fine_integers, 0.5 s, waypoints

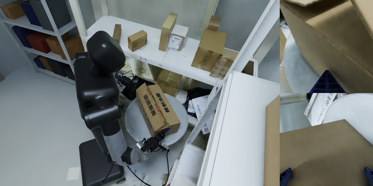R 404 -178 97, 89 31 -34, -36 1 -93, 103. L 375 285 118, 71 -57 -41, -64 -77 -5, 0. Camera 17 -617 1228, 22 61 -76, 94 -34 0
40354,-17845,9732,-15469,12475,-7336,10340,37543,28454,11831,22324,-8485,14706,0

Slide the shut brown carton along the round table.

40407,-19641,9732,-15469,12476,-7322,10340,37652,30400,11848,22366,-8420,14759,0
